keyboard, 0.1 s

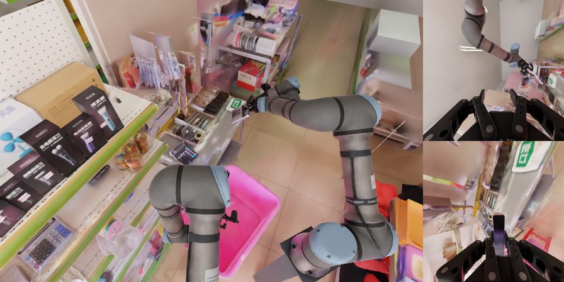R 210 907 940, -72 69 5, 69 72 -6, 26. L 58 759 425, 31 -42 85, 15 91 39, 66. Camera 1186, 0 79 61, 100 0 0

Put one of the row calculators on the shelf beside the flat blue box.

R> a10 r7 s16 q4 x26 L> x1
